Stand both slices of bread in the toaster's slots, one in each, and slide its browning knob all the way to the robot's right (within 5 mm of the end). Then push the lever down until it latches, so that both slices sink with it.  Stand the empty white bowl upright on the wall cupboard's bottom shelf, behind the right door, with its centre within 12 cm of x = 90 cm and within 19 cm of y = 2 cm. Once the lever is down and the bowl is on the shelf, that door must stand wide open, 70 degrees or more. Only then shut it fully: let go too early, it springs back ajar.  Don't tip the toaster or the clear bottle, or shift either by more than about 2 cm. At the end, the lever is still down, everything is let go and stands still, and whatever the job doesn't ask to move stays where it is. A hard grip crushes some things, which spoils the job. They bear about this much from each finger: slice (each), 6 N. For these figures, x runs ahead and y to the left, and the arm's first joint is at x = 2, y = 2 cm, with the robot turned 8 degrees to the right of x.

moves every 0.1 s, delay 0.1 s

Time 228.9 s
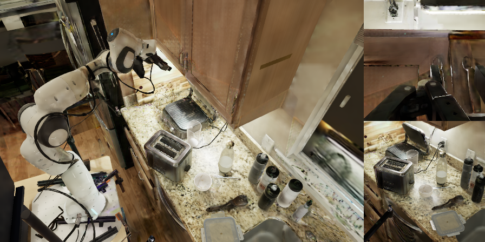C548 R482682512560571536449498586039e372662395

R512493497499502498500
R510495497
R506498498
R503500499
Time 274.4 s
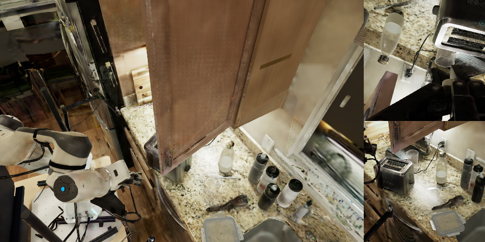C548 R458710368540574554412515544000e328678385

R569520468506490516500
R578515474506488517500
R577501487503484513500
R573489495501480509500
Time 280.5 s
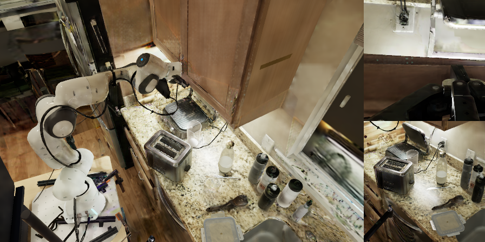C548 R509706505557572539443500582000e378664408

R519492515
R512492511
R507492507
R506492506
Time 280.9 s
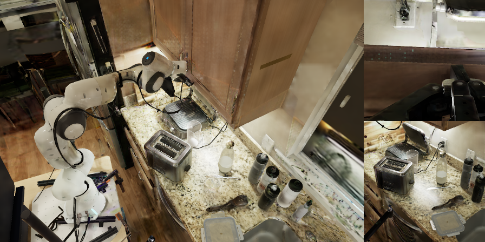C548 R513706508557572539444499583000e386664407

R506492506
R506492506
R506492506
R506492506
R495490499
R484488493
R471485485
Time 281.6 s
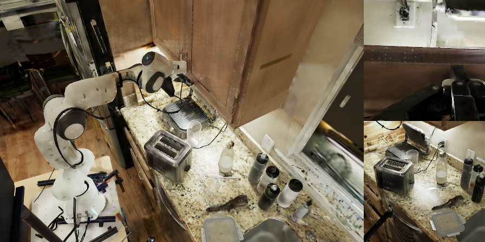C548 R513706508557572540444498583000e385664407

R464485477498499496500
R461488473496500496500
R463490472495501496540
R468493473495500496540
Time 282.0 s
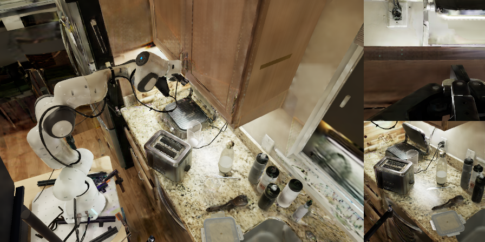C548 R505702506556571543444495583001e375664408

R473496476495500497540
R478498479495499497540
R481499482495499498540
R484500484496499498540
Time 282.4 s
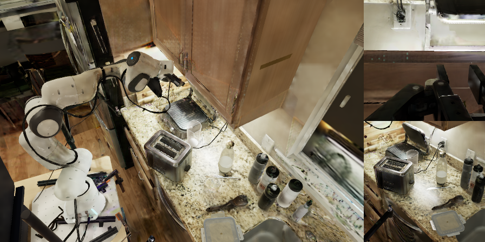C548 R499700502558570541445496583032e365664407

R485500486496498498540
R485499487496498498540
R485499487496498499533
R487499489496498499524
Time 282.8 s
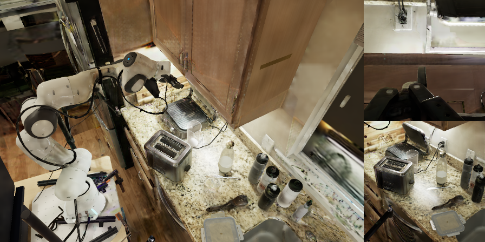C548 R496699500558570541445497584067e362664407

R489500490496498499515
R492500492496498498507
R493501493497498498500
R494501493497498498500
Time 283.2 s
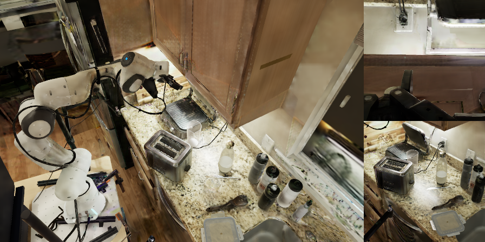C548 R494699499558570541445497584087e359665406

R494501494497498498500
R495500495497498499500
R496500497
R497500498
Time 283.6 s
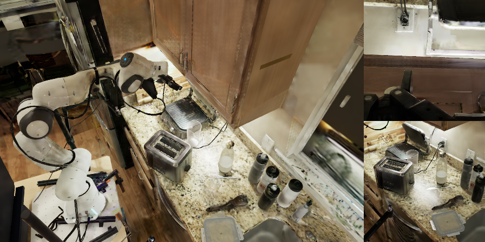C548 R493699498559570540444499583087e358665406

hold
hold
hold
hold
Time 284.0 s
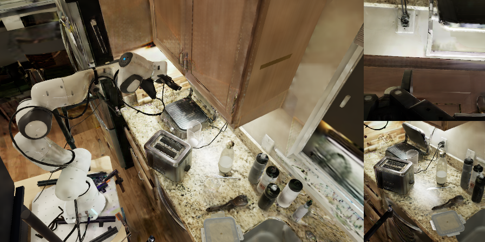C548 R492699497559571540444500583087e357665406

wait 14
R501499501
R501498501
R501498501
R501498501
hold
hold
hold
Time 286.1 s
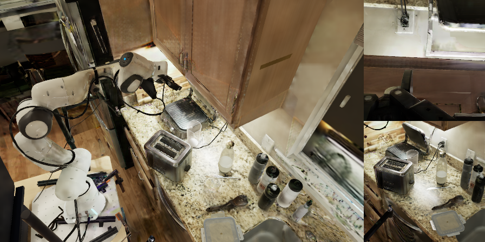C548 R493699497558571540444500583087e357665406

hold
hold
hold
hold
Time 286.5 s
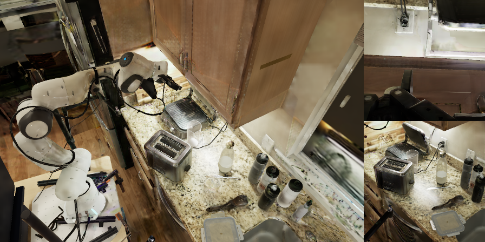C548 R493699497558571540444500583087e358665406

hold
hold
hold
hold
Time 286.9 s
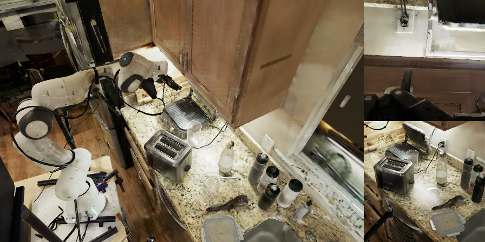C548 R493699497558571540444500583087e358665406

done
